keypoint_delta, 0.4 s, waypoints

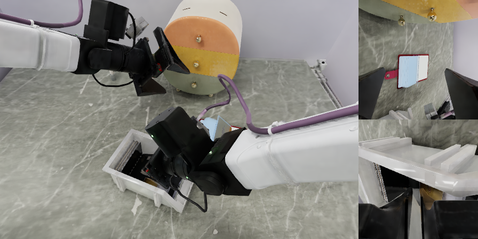R -58 462 253, -43 74 53, 71 63 -30, 13. L -8 361 456, 72 49 49, 62 -77 -13, 91. Camera 501, 2 75 66, 100 -3 0

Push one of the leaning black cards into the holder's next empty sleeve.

R498495501497494504502500501 L500499500504498499497504501
